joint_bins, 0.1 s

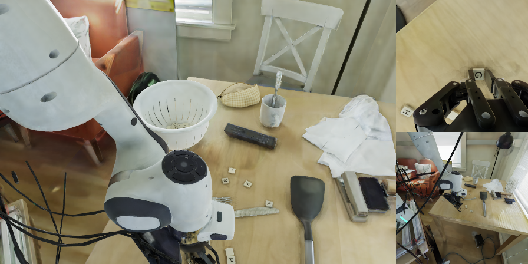R joints 4 22 -17 -145 20 165 -40, 428 -130 14, -1 -1 -100, -16 99 -1, 23. Camera 318 -369 680, 36 63 -69, 85 -53 -3

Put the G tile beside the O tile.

128 128 128 128 128 128 128 0
